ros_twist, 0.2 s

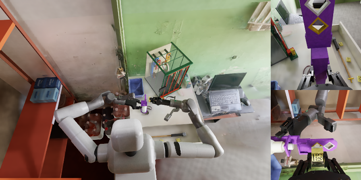R 351 -150 300, 25 97 -1, -1 1 100, 25. L 361 -79 200, -6 -91 -42, -100 7 -1, 30. Camera -133 -25 1241, 52 -1 -85, -5 -100 -1

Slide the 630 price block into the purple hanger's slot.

right_twist: {linear: {x: -0.001, y: 0.028, z: -0.012}, angular: {x: 0.00, y: 0.00, z: 0.00}}
right_gripper: {position: 0.000}
left_twist: {linear: {x: 0.000, y: 0.000, z: 0.000}, angular: {x: 0.00, y: 0.00, z: 0.00}}
left_gripper: {position: 0.000}
